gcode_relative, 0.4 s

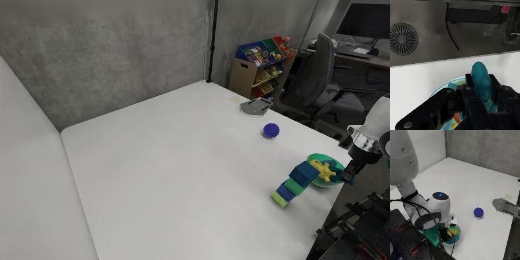R 296 -157 101, -16 -6 -98, -5 100 -6, 24. Camera 287 528 636, 66 -37 -66, -48 -88 1

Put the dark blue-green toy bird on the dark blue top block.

G91 G1 X-2.8 Y-5.3 Z44.6 A0.0 B0.5 C-0.3 S0.0
